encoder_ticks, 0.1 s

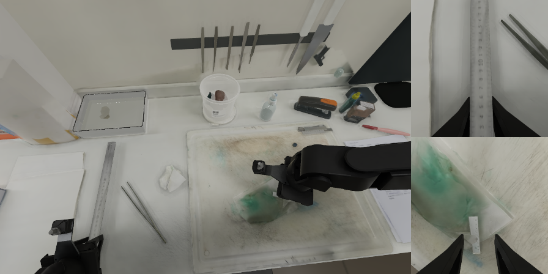R joints -58 51 110 -123 -51 -13 66, 342 -190 50, 0 1 -100, 95 -32 0, 38. L joints -13 -64 -70 135 80 70 22, 232 294 28, 58 5 -81, 9 -100 0, 25. Torso joints 45. Base. Camera 219 27 543, 51 -2 -86, -2 -100 1
1393,2624,3297,649,1470,1896,2804,38,1902,1322,1246,3581,2963,2841,2296,25,45,0,0,2048

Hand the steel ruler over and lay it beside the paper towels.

1393,2624,3297,649,1470,1896,2804,38,1899,1329,1248,3564,2964,2831,2299,0,45,0,0,2048
